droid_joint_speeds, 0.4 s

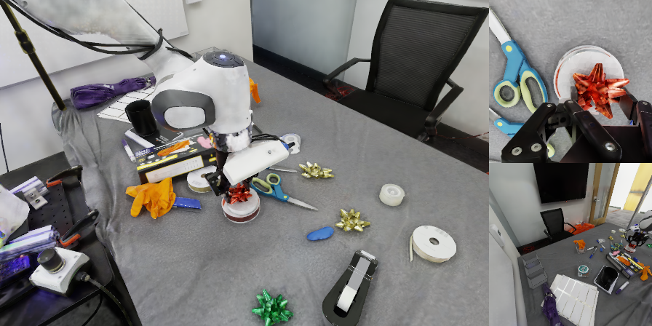R joints -34 32 4 -116 -2 147 -118, 514 -297 63, 0 2 -100, -100 5 0, 54. Camera 283 -725 590, 39 64 -66, 82 -57 -7

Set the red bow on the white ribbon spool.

[-0.01, 0.00, 0.01, 0.00, -0.01, 0.00, 0.01, 0.84]
